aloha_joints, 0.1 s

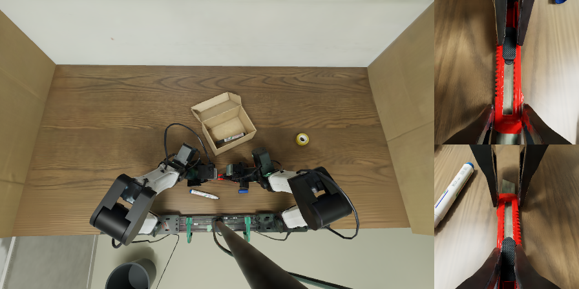R joints 22 95 18 18 -51 -54, 187 -37 25, 1 85 -53, 100 -2 0, 12. L joints -30 91 30 -8 35 56, 189 40 15, -3 -63 -77, -100 3 1, 23. Camera 38 33 903, 32 -4 -95, -1 -100 3
[-0.518, 1.591, 0.522, -0.141, 0.615, 0.978, 0.24, 0.379, 1.655, 0.322, 0.320, -0.892, -0.934, 0.12]

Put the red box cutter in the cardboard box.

[-0.503, 1.598, 0.508, -0.143, 0.567, 0.976, 0.00, 0.334, 1.656, 0.319, 0.265, -0.876, -0.984, 0.00]
